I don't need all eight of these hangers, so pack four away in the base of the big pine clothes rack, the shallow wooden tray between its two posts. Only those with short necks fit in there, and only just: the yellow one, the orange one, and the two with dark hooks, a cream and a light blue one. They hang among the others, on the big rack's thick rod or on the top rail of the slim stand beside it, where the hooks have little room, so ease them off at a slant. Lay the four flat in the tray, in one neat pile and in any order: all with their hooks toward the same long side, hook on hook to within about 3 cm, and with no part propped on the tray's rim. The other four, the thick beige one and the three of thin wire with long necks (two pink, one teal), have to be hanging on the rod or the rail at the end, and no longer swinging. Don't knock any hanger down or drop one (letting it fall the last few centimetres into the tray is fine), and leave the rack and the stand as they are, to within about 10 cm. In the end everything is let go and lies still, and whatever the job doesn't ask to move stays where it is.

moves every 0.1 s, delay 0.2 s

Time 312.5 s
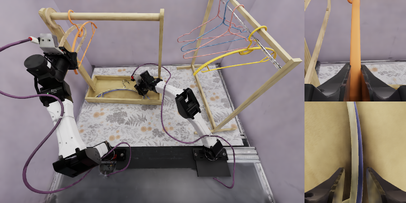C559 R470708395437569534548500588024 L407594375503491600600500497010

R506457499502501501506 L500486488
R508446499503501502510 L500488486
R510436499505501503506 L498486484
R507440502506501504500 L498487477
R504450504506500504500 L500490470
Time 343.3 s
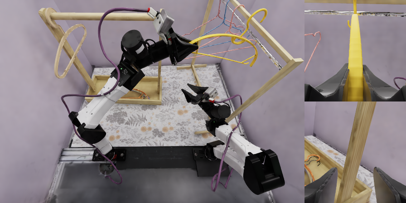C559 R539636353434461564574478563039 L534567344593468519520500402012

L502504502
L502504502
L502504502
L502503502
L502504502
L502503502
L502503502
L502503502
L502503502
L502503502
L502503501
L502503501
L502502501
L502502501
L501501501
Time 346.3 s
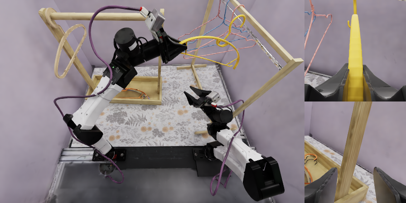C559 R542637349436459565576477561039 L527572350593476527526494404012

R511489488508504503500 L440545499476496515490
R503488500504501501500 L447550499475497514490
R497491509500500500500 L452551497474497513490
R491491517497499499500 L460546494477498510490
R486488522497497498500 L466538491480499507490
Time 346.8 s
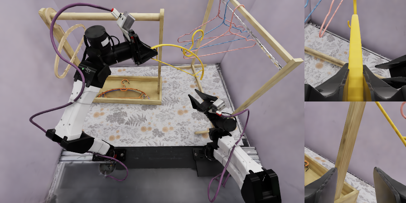C559 R547636343440453565580474555039 L499582354591498542540477411012

R484487523497497498500 L473530488484500505490
R482490522496496498500 L477523487487500504490
R486491513498497499500 L486515486491502502490
R492489506 L493510486495503501490
R496487500503499500500 L499505487498504501490
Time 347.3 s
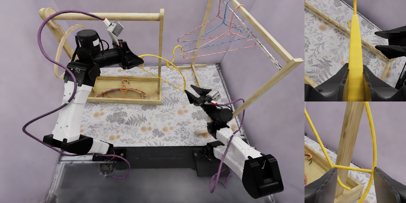C559 R543637353438461568578478559039 L486594357587515547549462421012

R497485498504500500500 L500503487499504500490
R497485498505500500500 L500501488500504500490
R497485498505500500500 L501500489501503500490
R498485498505499500500 L500500490
R499489498503500500500 L500500494
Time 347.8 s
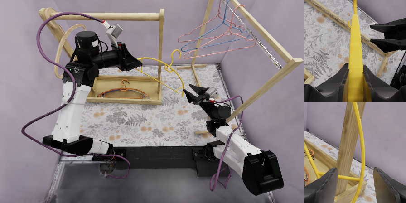C559 R542638354437463568577479560039 L485595355587518546549460423012

R499494498 L501501497
R499498499 L501502501
L501502502
R500503502 L501502502
R500503502 L501501502
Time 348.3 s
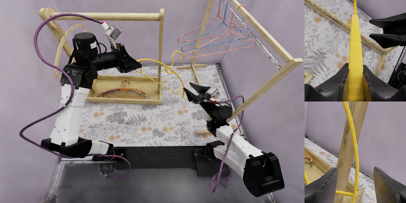C559 R541634353437459566577476559039 L485595353588517544547461421012

R500503502 L501501502
R500502501 L501501502
L501501502
L500501502
L500501502
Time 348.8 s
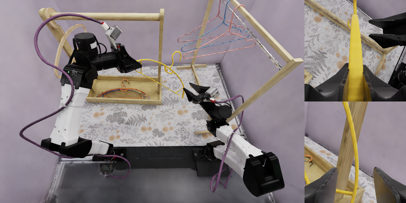C559 R541635353437460567577477559039 L485595353588517544547461421012

L500501502
L500501502
L500500502
L500501502
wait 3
R496502506501499500500
R493505513
R489506518
R488505519503499501500
R491498513506499501500
R494489508509500502500
R496486505509500502500
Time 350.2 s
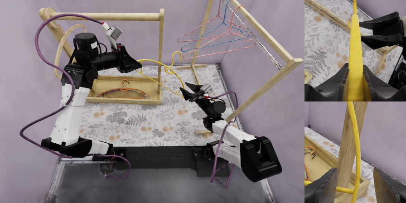C559 R538642360435466568576480562039 L485596353588517544547460421012

R496487504508500502500
R497490503507500502500
R497492503506500501500
R499492501505500501494
R500492499504501501494
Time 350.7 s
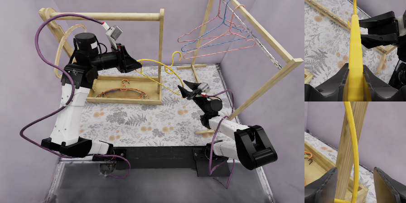C559 R536641363435462566576478561039 L485596353588518545548461422012

R500492498504501501490
R500493498504500500494
R501493498503500500490
R501494498503500500494
R501495499502500500490
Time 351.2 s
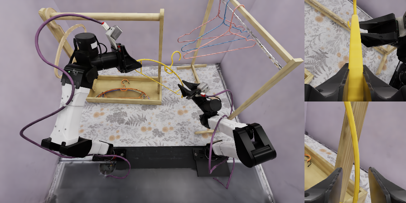C559 R535641364436461566576478561028 L485596354588517545548461422012

R501496499502500500494
R501497499501500500479
R500498499501500500483
R500499499500500500491
R500501499
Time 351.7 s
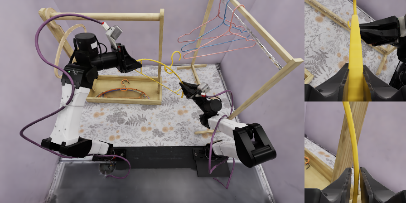C559 R535640364436459565576476560010 L485596354588517545548461422012

R499501498 L500499499499501500522
R499501498 L500499499499501500522
R499501499 L499493501499501500529
L497486504500500500511
R500503501 L495479506500500500507
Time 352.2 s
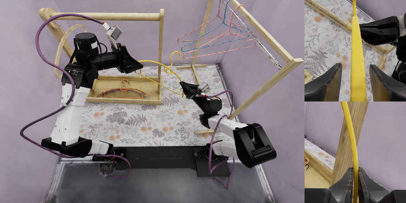C559 R535639364436459565576476560005 L485596353588517544547461421031

R501503501 L492477506
R495505502498499499496 L488485505498498502500
R489507502498498497496 L485494504497496503500
R472514505496495491496 L477514501498491506500
R456521507495492486496 L470526499500487507500
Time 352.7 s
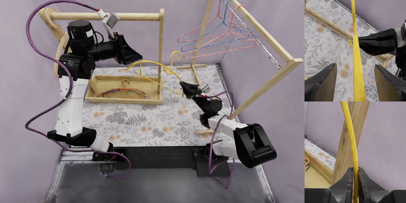C559 R535639363435459565576475560005 L484586357588514545547463420041

R446527510493491482496 L464537498502484508500
R444534512492491480496 L460536496507481509500
R445539515489493479496 L459531497512480509500
R445540517488495479496 L459532500514479509500
R446542520486497479496 L458537502514478509500
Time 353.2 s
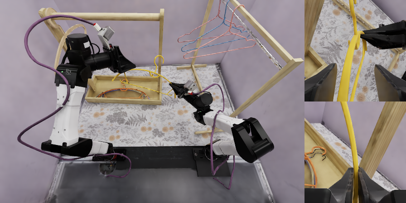C559 R519644365424473558564468569005 L475599356581523555559462429041

R448544523484499479496 L457540504514477509500
R450547526482501479496 L456542504514476508500
R452549526481503479496 L455541503515475508500
R453550526480504478496 L454542503516475508500
R455551526480504478496 L453543502517474508500
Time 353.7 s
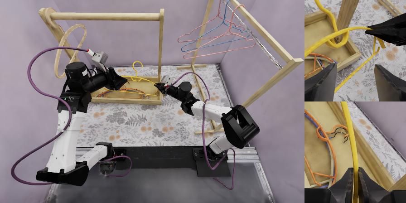C559 R497655373416499555552466579005 L461618353564523573577474441041

R459551527480505478496 L452543502517474508500
R462552527480505479496 L452543501517473508500
R468552526480505480496 L452540501517474508500
R472551524481504481496 L453539500516474507500
R479546521482504484496 L456533500515476507500
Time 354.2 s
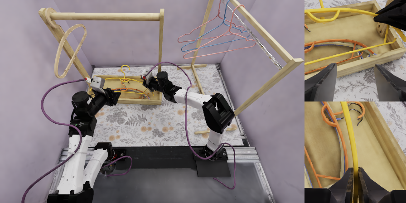C559 R478668385421529554547472584005 L447641350541515590591487460041

R484542518484503486496 L460527500514478506500
R489536513486502489496 L465522500512481505500
R491531510488502492496 L469518500511482505500
R494526508489502494496 L473513499509485504500
R495522508491502496496 L476510499508486504500
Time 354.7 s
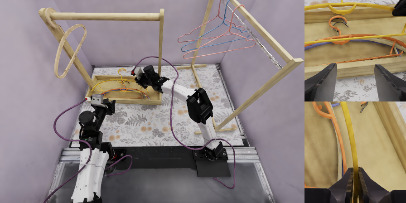C559 R470679395429548551546478586005 L437655348522504598598495478041

R498516505493502498496 L481505500505489503500
R499513501494501499496 L485502501504491503500
R499509498495501500496 L488500501502493502500
R498506499497501501496 L490501501501494502500
R497505500497501501496 L491502501500495502500
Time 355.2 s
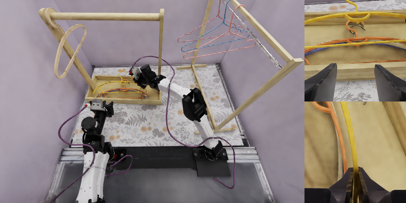C559 R468685398432556548546481587005 L432659348512496599599499488041

R497505500497501501496 L491503501500495502500
R497505501 L493503501500496501500
R498504500 L494503500
R499502499 L496501500
L498499500
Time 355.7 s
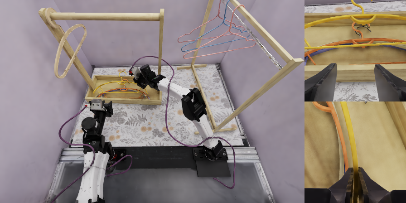C559 R468686398433557547546483587005 L430659348508495600600500492041

R499498500
R499498500
R499498500
hold
hold
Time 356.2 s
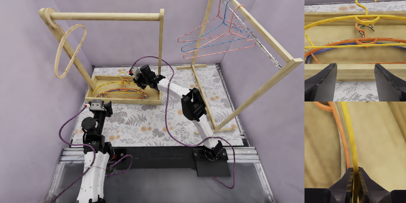C559 R468687398433558547547484587005 L429660348506496600600500494041

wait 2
R501506501501501500496
R501512502
R501519503501502499496
R502527503501503499496
R503535502500504498496
R504539501499504497496
R504535501498504498496
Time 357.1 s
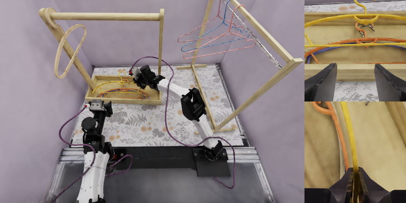C559 R467687398432556547547484587005 L429660348506496600600500494041

R504529501498504498496
R504523499498504499496
R503520498498503499496
R504519497498503499496
R504518497498503499496
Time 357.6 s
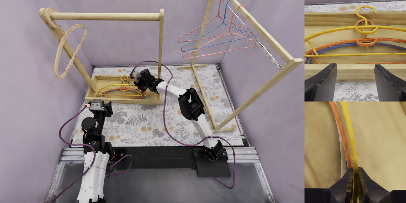C559 R468696398434559547549485586005 L429660348506496600600500494041

R504517497498503499496
R504515498499502499496
R503513498
R503513498
R503513498
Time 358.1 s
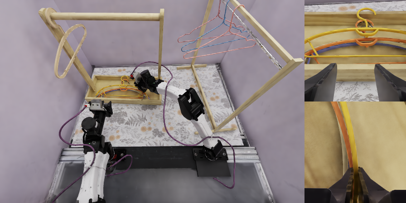C559 R468698398434559547550487586005 L429660348506496600600500494041

R503511498
R501506500
R500502500
R500502499499500499520
R500502498499500499520
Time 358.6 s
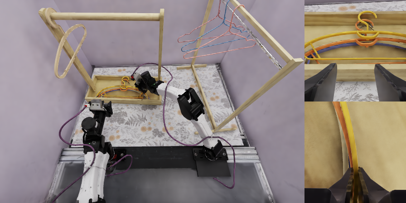C559 R469700398435559548551487585005 L429660348506496600600500494041

R500502498499500499518
R500503498
R502490497
R504477495
R511462490499500499506
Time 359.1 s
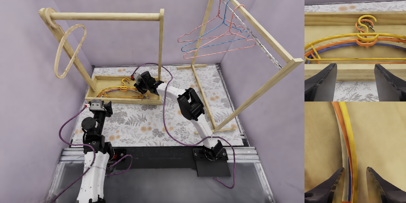C559 R469700398435559548551487585024 L429660348506496600600500494041

R516445486500500500506
R520433478505501504510
R524427471510502507506
R530432467512503511508
R529434470515503515500
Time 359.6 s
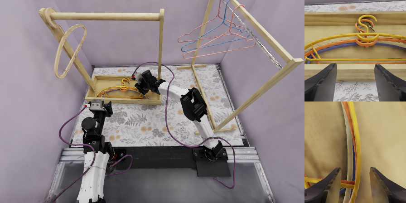C559 R474695393437563546551488585033 L429660348506496600600500494041

R534436474517503519500
R538433478519503521500
R544428482521503524500
R548423484523502527500
R553423486524502528500
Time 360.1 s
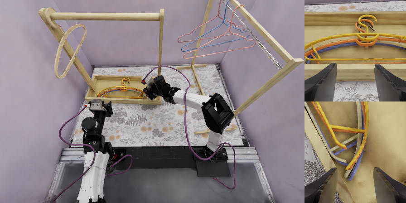C559 R488681376432550554555485582039 L429660348506496600600500494041

R554426484524501528500
R551428481525500527500
R552431478525500526500
R552433475526501524500
R554435473527501523500
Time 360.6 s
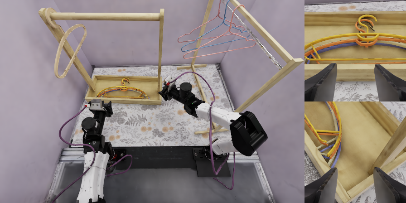C559 R510663369427516566564483575039 L429660348506496600600500494041

R550440472526501520500
R548445473525502518500
R539453474522501515500
R534460476519501512500
R528468479516501509500
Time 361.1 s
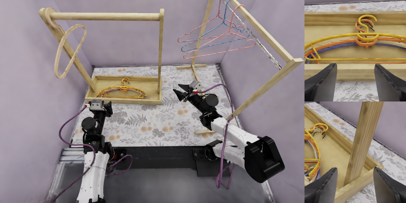C559 R529647361431483570572481566039 L429660348506496600600500494041

R524473481513501507500
R515482486509501505500
R508489491506500503500
R504495495503499501500
R503499498
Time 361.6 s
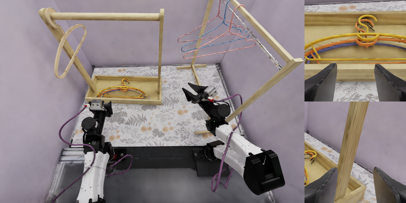C559 R540635354436462567577477560039 L429660348506496600600500494041

R503501499
R503501500
R502502500
R502501500
hold
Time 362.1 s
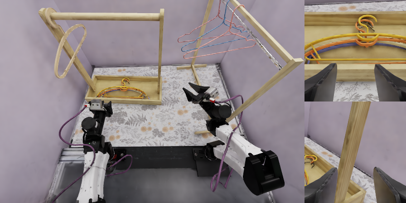C559 R540634353436460565576477560039 L429659348506496600600500494041

hold
hold
hold
hold
hold
hold
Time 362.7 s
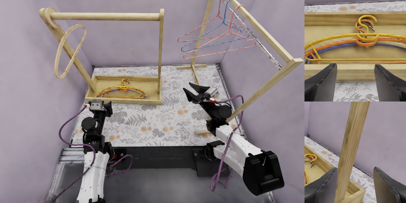C559 R541634353436460565576476560039 L429659348506496600600500494041

hold
hold
hold
hold
hold
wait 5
